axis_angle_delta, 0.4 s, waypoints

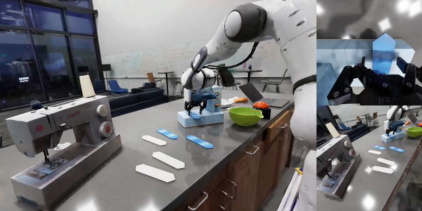R 623 -330 80, 18 -10 -98, 52 86 1, 79. Camera 31 491 414, 74 -63 -25, -66 -75 -7

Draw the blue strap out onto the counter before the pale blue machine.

position: -0.1 0.0 0.0; rotation: 0.59 0.78 0.22 0.3; gripper: 3.9
